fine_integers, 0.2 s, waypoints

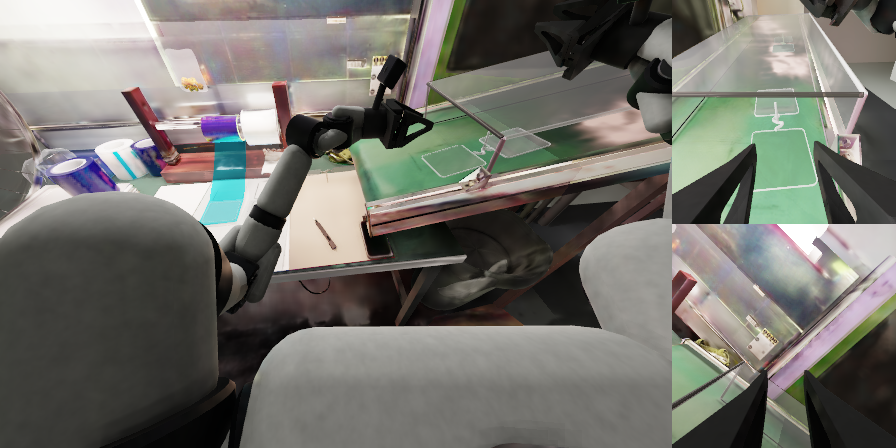R 552 -300 521, 87 47 14, 24 -67 70, 28. L 530 -123 367, 17 -98 -4, -98 -17 0, 44. Base. Camera 64 58 547, 69 1 -72, 0 -100 -1
55214,-30004,52076,15445,11433,21977,2806,53019,-12347,36747,13718,-11507,13149,4383,0,0,0

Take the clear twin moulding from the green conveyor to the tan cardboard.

55214,-29998,52072,15454,11446,21979,2782,53011,-12351,36759,13713,-11506,13149,4452,932,385,-20
